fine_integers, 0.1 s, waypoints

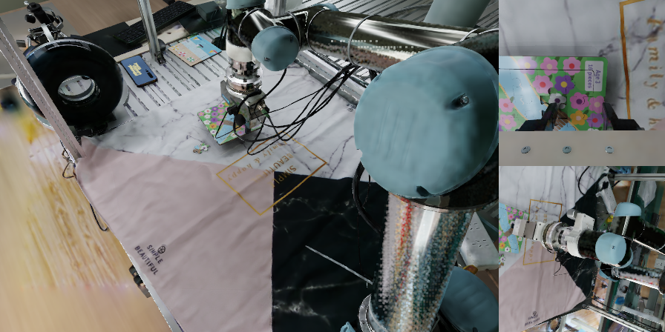R 627 -21 44, 2 -1 -100, -99 13 -2, 52. Camera 128 376 696, 46 -39 -80, -63 -78 3
62676,-2135,4367,-20685,23468,-304,5232

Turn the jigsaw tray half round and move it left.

63042,-841,4454,-22452,21759,-290,4678
